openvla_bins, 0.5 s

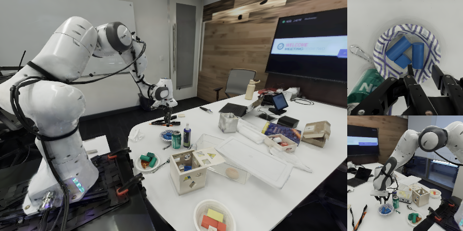R -40 67 1063, 3 90 43, 19 -42 89, 34. Camera 649, 0 -90 -44

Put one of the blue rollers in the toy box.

128 128 128 128 129 128 99
